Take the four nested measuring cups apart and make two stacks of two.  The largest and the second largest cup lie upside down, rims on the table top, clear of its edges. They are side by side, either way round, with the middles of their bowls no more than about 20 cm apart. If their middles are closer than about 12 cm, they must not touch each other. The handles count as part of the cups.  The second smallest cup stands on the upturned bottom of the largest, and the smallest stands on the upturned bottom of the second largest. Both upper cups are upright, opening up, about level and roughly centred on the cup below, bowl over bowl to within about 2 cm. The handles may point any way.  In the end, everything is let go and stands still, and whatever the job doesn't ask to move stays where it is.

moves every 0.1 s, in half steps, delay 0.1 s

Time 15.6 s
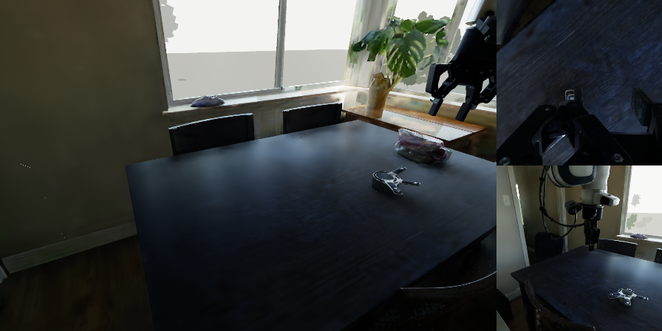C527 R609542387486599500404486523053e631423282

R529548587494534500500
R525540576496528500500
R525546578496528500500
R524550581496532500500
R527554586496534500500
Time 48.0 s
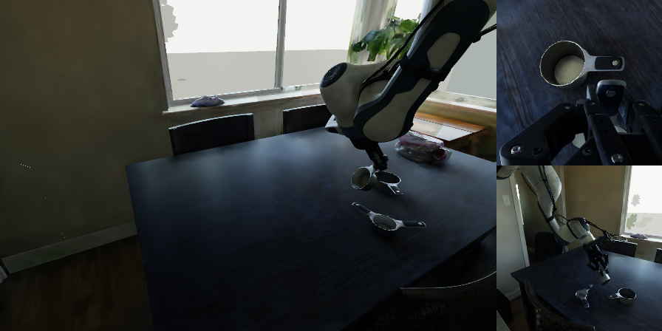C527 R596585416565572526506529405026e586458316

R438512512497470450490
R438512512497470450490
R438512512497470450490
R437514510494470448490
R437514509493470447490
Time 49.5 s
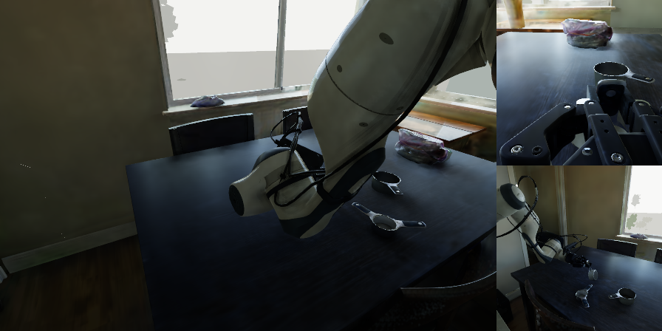C527 R560589411579512561561505421026e559496303

R444558454487506499490
R441566444487508499490
R442580442482506503490
R445590445479506506490
R466578460481506506490
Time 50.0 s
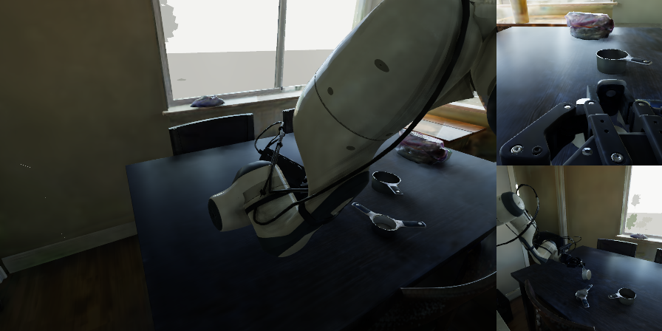C527 R548594404578513561561506421026e558502301

R475588465473506513490
R481596469469506519490
R483602468466506523490
R489596474468506522490
R495592478468506522490
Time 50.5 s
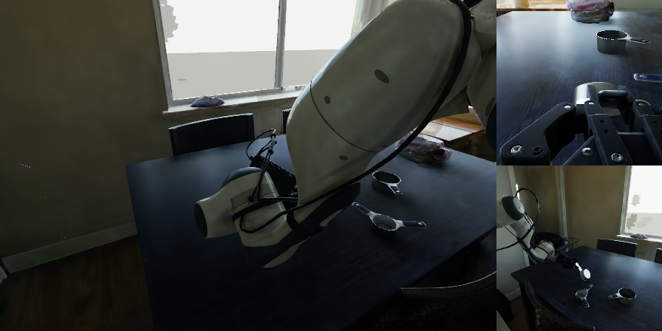C527 R542600400577522560560506420026e557505300

R500586478468506522490
R500580478470504521490
R499572477469504519490
R500566474471504518490
R501564471470504517490
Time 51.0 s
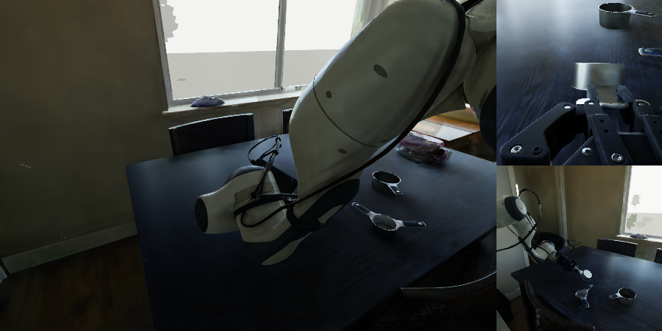C527 R541607400574533558560506420026e558504302

R503560471470504517490
R505556470473504513490
R506550472475504512490
R508546471476504510490
R508542471477502507490
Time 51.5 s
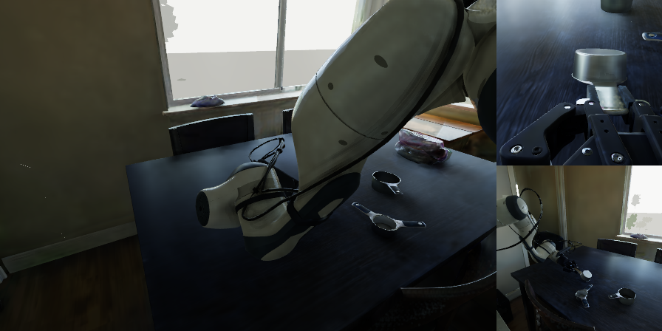C527 R540610400573539557559506420026e559503304

R509540470479502506490
R509540470479502506490
R508540473479502506490
R510532477482504503490
R507520484488502503490
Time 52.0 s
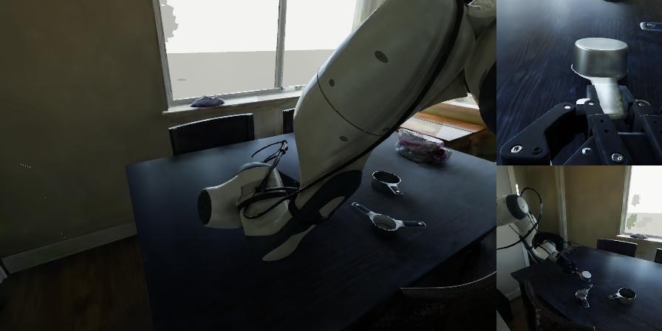C527 R541614397572544553559502419026e559502304

R503510492494502500490
hold
hold
hold
R499496503
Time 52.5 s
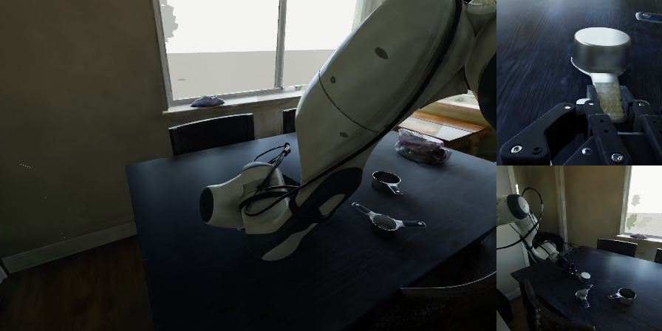C527 R541615396572546551558499419026e560502305

R499496503
R499496503
R499496503
R499496503
R499496503
R499496503
R499496503502500499528
R499496503502500499528
R499496503502500499528
R499496503502500499519
R508450493502500499509
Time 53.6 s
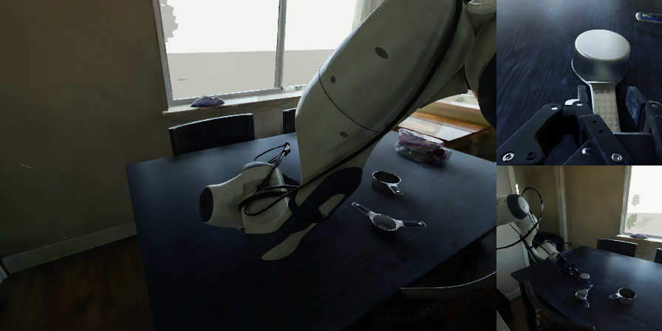C527 R541615396572546551558500419054e560499305

R517404482
R537382480506510509500
R556374477511522515500
R573406483514532524500
R583444488517540530500
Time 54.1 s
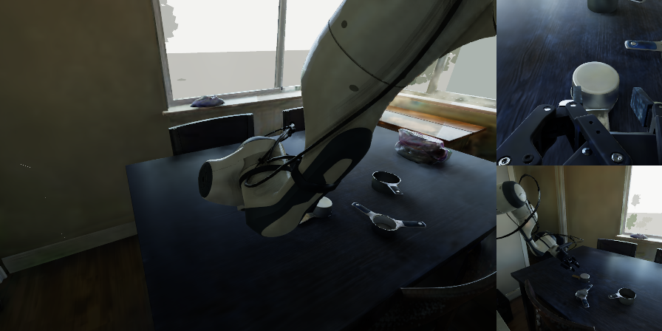C527 R544597397574547548551506414054e561487305

R584478494515542533500
R580500500517544536500
R573506505520544537500
R568506507520544537500
R563502507520544537500
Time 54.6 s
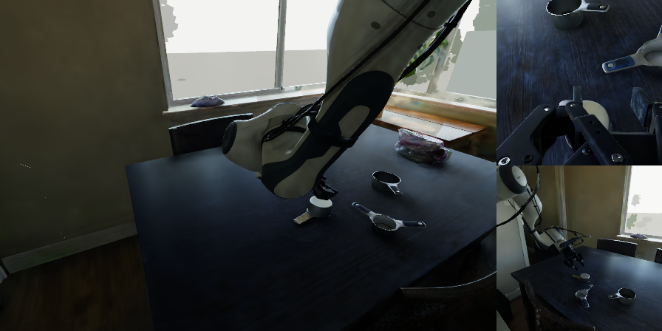C527 R558593399576557532523523405054e567476308

R561500506521544537500
R561498506522544538500
R560498504522544538500
R562498503521544537500
R562496503521544537500
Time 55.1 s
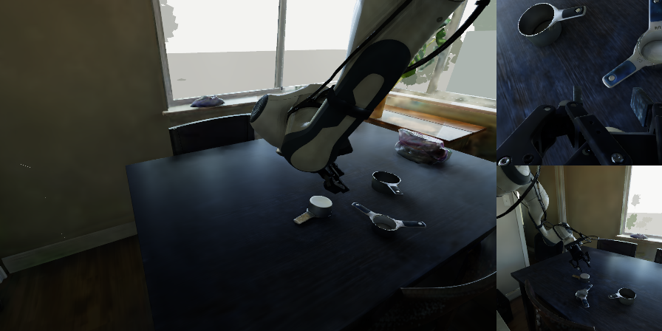C527 R569592403570569520491536407054e574469313

R562496503521544537500
R560496504521544537500
R559496502520546537500
R559496502521546537500
R557496503521546537500
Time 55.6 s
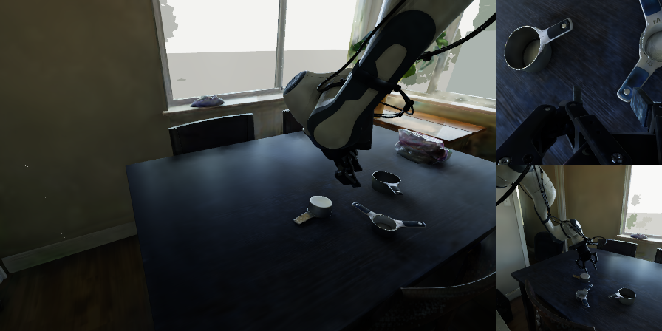C527 R581591407559580511459541419054e582461316

R557498503521546537500
R556500501521546537500
R557502503521546537500
R557506503521546535500
R557510503521546535500
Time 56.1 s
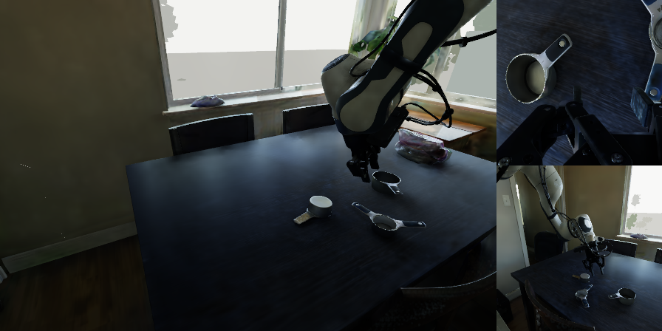C527 R592591411544590507430538439054e591456319

R555514503521546535500
R555516503523546534500
R554520504521546535500
R551522503521546535500
R549522504521546535500
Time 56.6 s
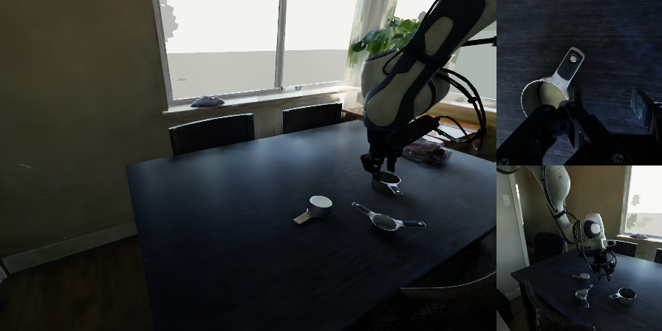C527 R604594414527596508410528466054e600453323

R550522506521546535500
R547520504520544533500
R540518503518540529500
R532514500514534524500
R517508495509522518500
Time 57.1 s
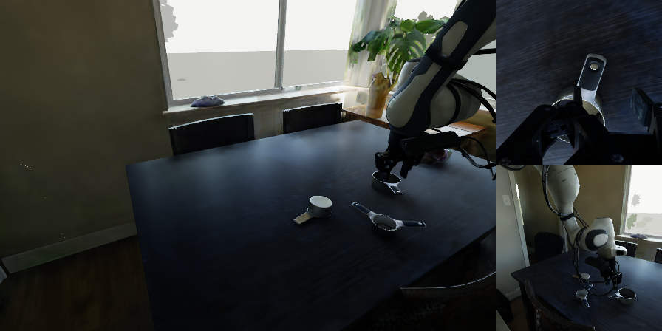C527 R614598417511598514401512493054e609453327

R511506495508518514500
R509504496509516511500
R511504495509516511500
R513506495509516511500
R516508496507516512500
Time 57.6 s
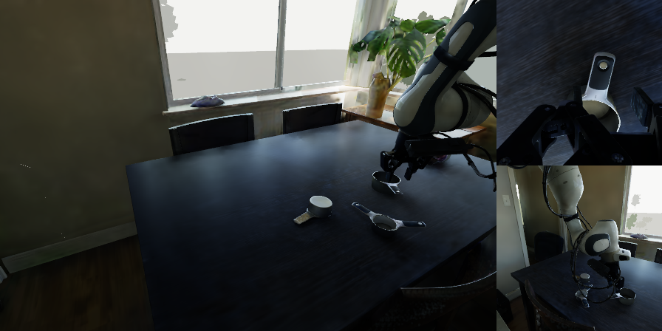C527 R616599419506598517400506503054e614453329

R517508495507516512500
R516506496506512510500
R510506494505508507500
R503504492504504505500
R499504492
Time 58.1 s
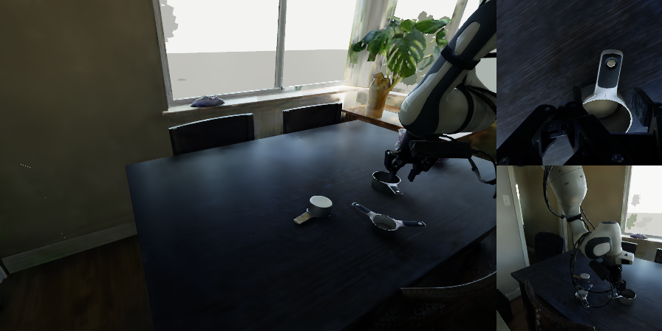C527 R619600419502598519401500510054e618454330

R498504490
R501504491
R503504490
R504500494
R503498497
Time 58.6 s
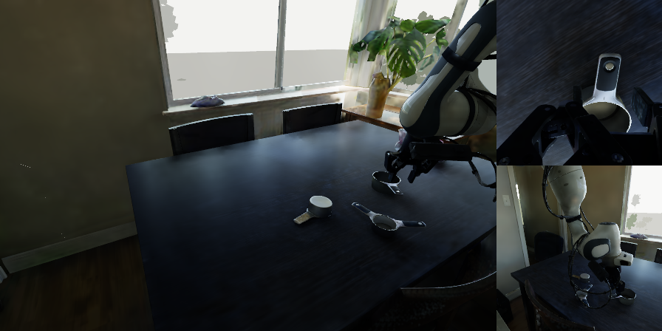C527 R618601418502598520401499511054e618454330

hold
hold
hold
hold
hold
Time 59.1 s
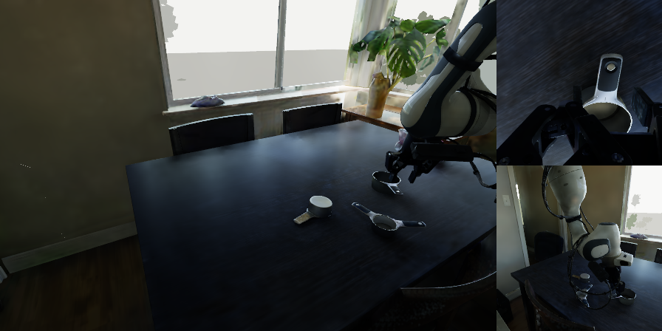C527 R619600418501598520401499510054e618453330

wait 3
R498518501
R496532502
R494542502
R496548506
R497546510
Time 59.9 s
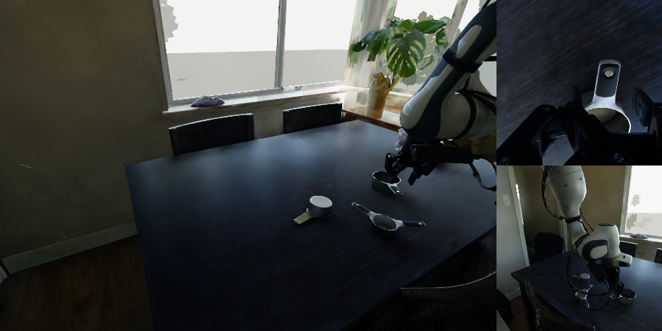C527 R618603417501598519401499510054e618454331

R499542513499502498500
R499538518
R496536523
R496536523
R496534521
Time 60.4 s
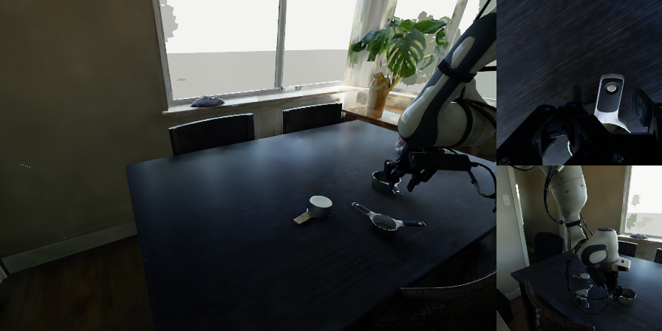C527 R618607416501598518401500510054e618457333

R496530521
R496524521
R496520521
R496516521
R498516520
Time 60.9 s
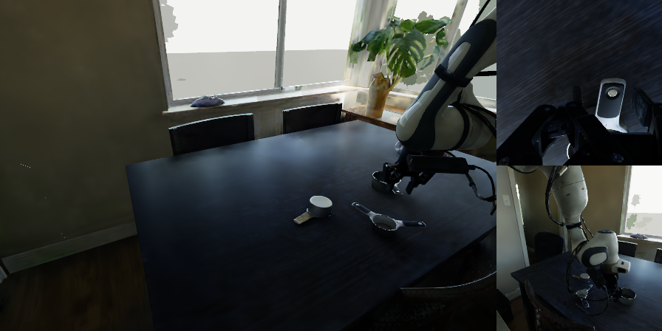C527 R618609416502598518401500510054e617459334

R497514519
R498512512
R499508507
hold
hold
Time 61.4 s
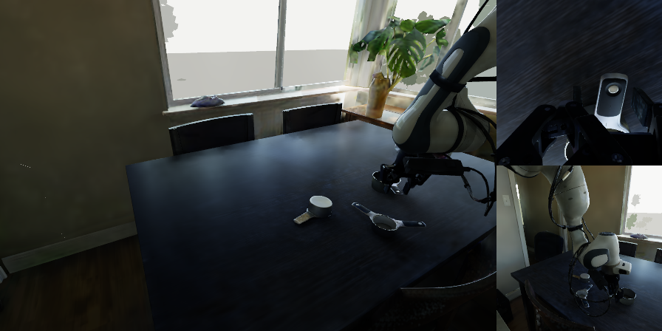C527 R617612419502598519401500510054e617461335

R499496498
R501494497
R503496497
R505496496
R503496497
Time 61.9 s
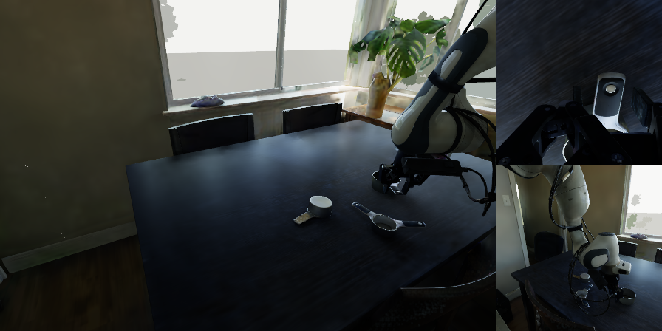C527 R617612419502598519401500511054e617462335

R503496497
R500496496
R500496496
R500496496
R500496496500500500460
R500496496500500500460
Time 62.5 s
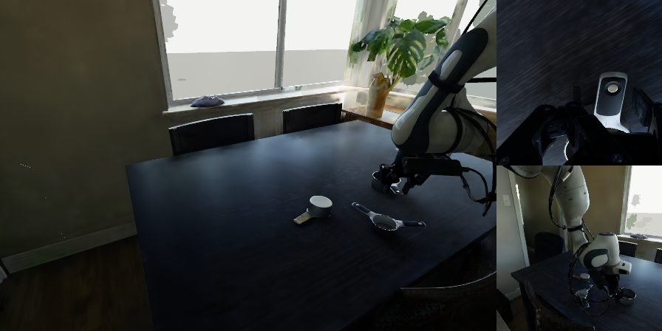C527 R617612419502598519401500511050e617462335

R500498496500500500460
R500498496500500500461
R500500496500500500471
R500500496500500500475
R500470489500500500475
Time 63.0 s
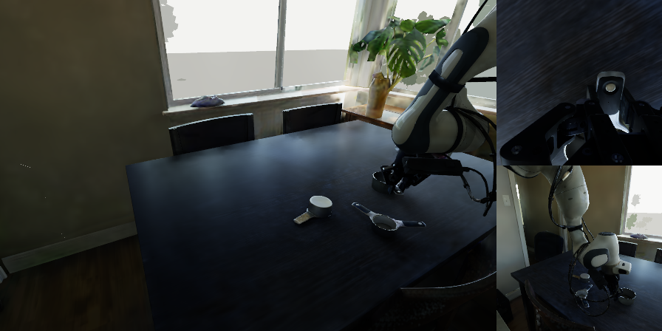C527 R617611419502598519401500511026e617460334

R502440484500500500475
R496410480496502506490
R491390473491506510490
R478406477480514521490
R470430484473520530490
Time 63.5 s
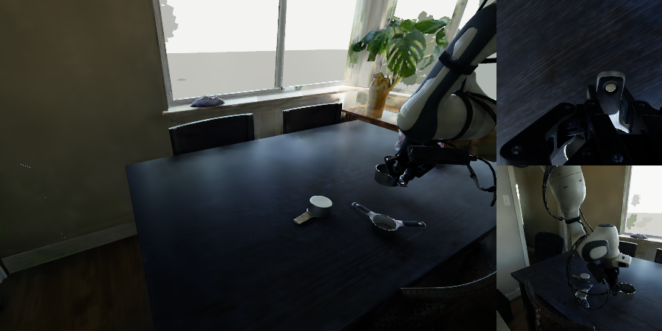C527 R616599416500599517401497514026e619453330

R461458494469524536490
R458478508468524539490
R454488521467522541490
R450492527467522541490
R449496534468522543490
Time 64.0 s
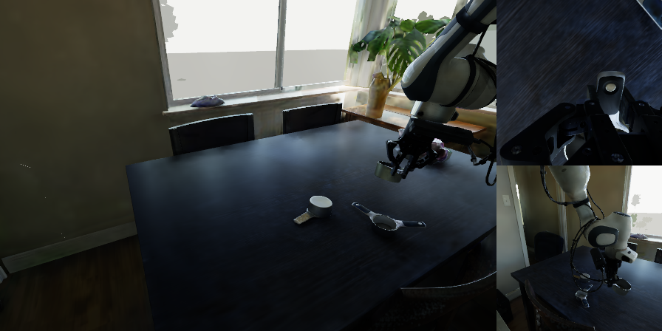C527 R609591413479598499408481533026e626449328

R448500536470524543490
R446502537470524543490
R446502537468526543490
R445500540468526543490
R446498542468528543490
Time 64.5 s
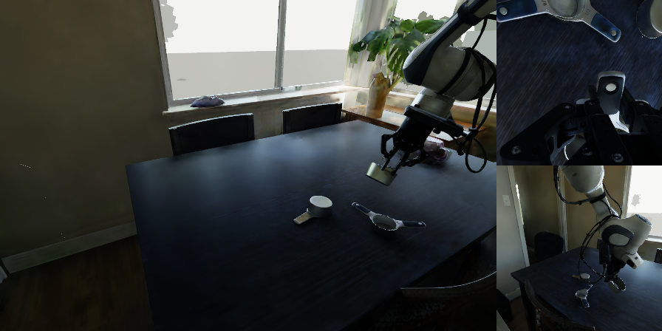C527 R601590414456589485420469552026e632455332

R446496542466528544490
R448494541466528544490
R448494541467528546490
R449492540469528545490
R449490540469528545490
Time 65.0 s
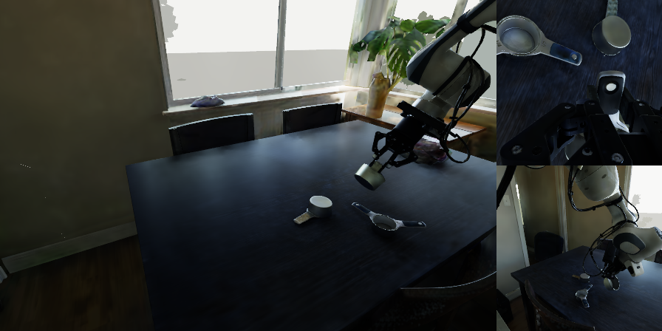C527 R592588416434572478439465571026e638464338

R451488539469528545490
R452486541467528546490
R454484540467528546490
R456484542467528546490
R456482542467528546490
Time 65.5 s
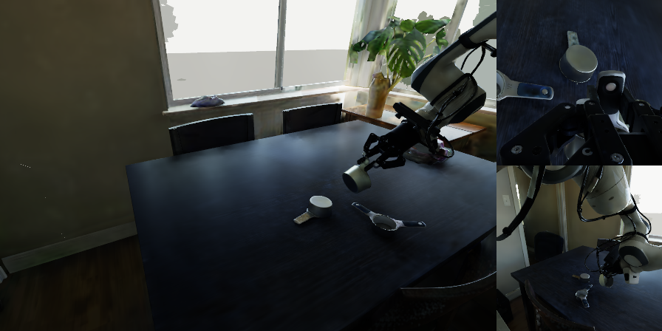C527 R583587419416549479461469587026e643474342

R458480541468530548490
R458480541468530548490
R462478539468530548490
R464478539470528547490
R465476540470528547490
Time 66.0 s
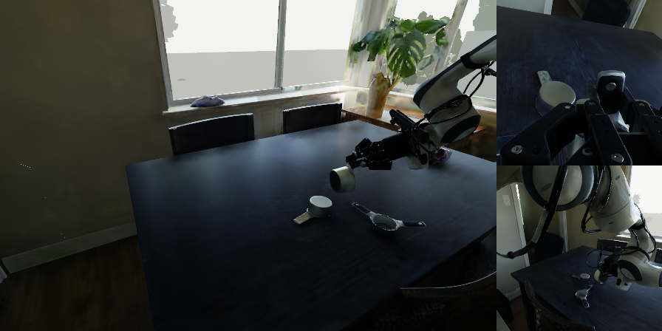C527 R574585421404524488483481597026e648484344

R466474540468530548490
R475486540469530545490
R485500538471528544490
R524518531479520532490
R557532529488514522490
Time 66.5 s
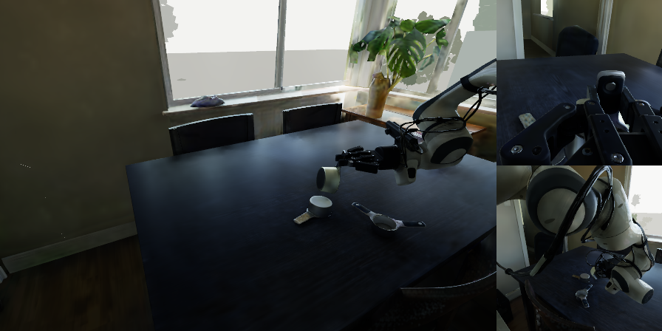C527 R567586423400502501501498600026e651493345

R560520530495510515490
R572514529497506510490
R579512524500504506490
R585518517500500500490
R591528512500500494490
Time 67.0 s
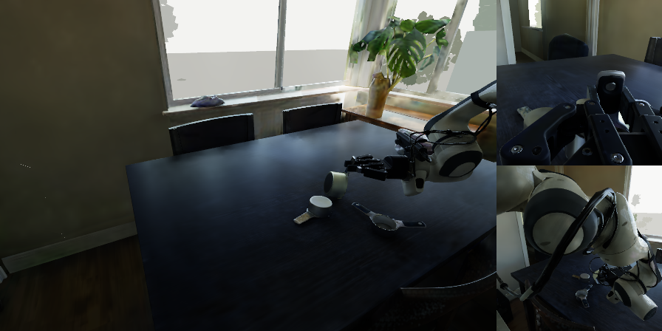C527 R579590425400499505505501600026e656499344

R592544508498498486490
R592556503498498479490
R585568502499498470490
R578574501499498466490
R554558504499498472490
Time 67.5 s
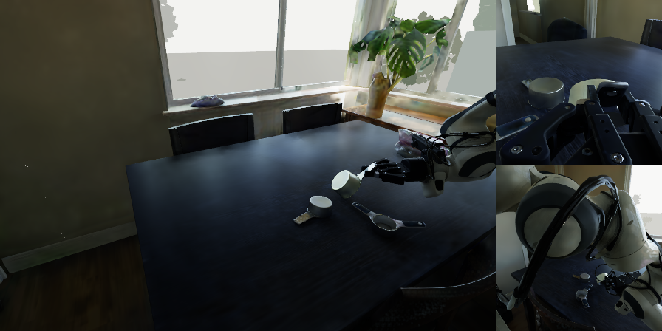C527 R594598425401511506506501600026e658499343

R543556504499498470490
R534556503498496468490
R531556502497496467490
R525544503498496473490
R520540502498498473490
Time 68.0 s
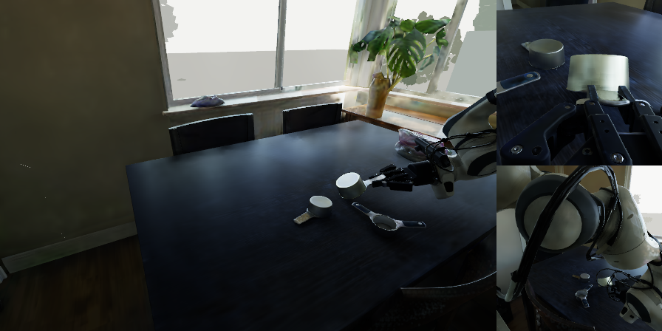C527 R600606425404526505506500600026e657497344

R519538499496498476490
R518536497497498477490
R517532495496498480490
R517530495496498480490
R517528495496498480490
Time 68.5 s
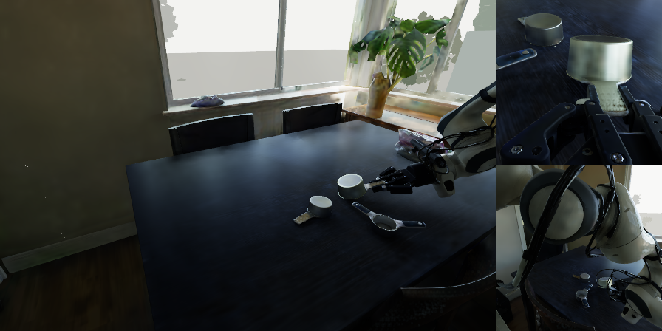C527 R602612426407537505505500600026e654496345

R517526493497498482490
R515522494498498484490
R513516495497498488490
R510512494497500493490
R510510494497500493490
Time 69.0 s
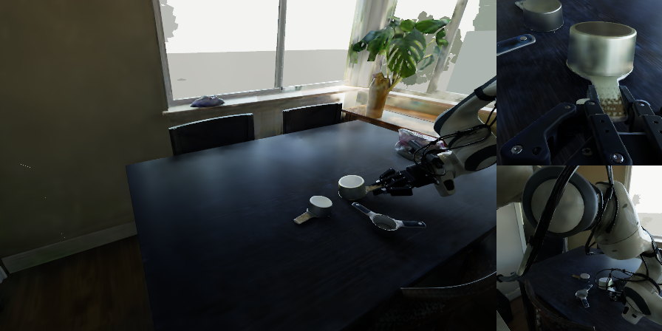C527 R602614426410543505505500600026e652494345

R510510494498500494490
R509508494
R509506496
R506504498
hold
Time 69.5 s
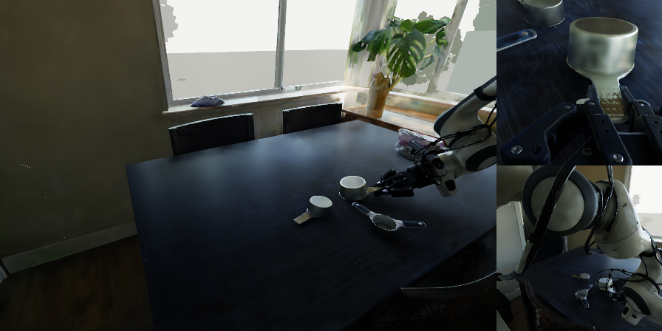C527 R603615425411545505505500600026e652494345

hold
hold
hold
R500500500500500500528
R500500500500500500528
